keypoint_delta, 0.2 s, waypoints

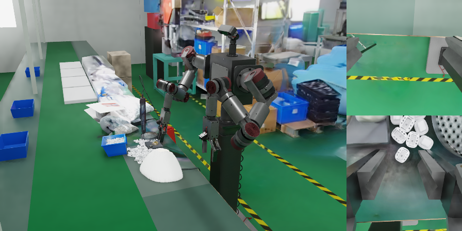R -83 849 1876, -20 98 -6, -30 0 95, 34. L 172 705 1343, 0 100 0, -38 0 92, 83. Camera 869, 0 34 94, 100 0 0

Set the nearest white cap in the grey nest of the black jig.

R501502500498500505501500496
